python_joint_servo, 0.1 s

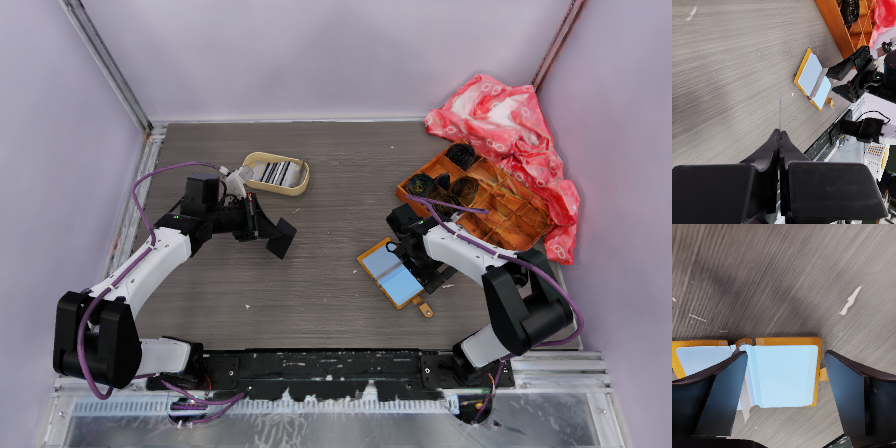R joints 27 87 48 -48 22 82, 229 -221 26, 21 -31 -93, -82 -57 1, 82. L joints -13 77 49 -18 38 -25, 285 119 148, 40 -73 -56, -24 -67 70, 1. Camera -158 -29 966, 49 1 -87, -1 -100 -2
right.servo_j([0.479, 1.523, 0.841, -0.841, 0.381, 1.433])
right.gripper.move(0.082)
left.servo_j([-0.230, 1.344, 0.855, -0.307, 0.665, -0.443])
left.gripper.move(0.001)

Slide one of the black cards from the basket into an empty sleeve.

right.servo_j([0.481, 1.534, 0.834, -0.824, 0.381, 1.435])
right.gripper.move(0.083)
left.gripper.move(0.000)
